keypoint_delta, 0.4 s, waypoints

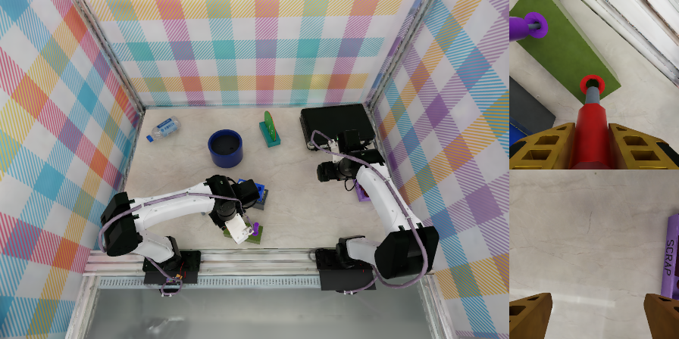R 269 798 443, -4 93 37, 99 -1 13, 69. L -98 841 284, -2 100 3, -79 0 -61, 24. Camera 967, -1 87 50, 100 1 0

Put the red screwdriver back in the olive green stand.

R500500500495500499504500500 L500514499509499508491499494
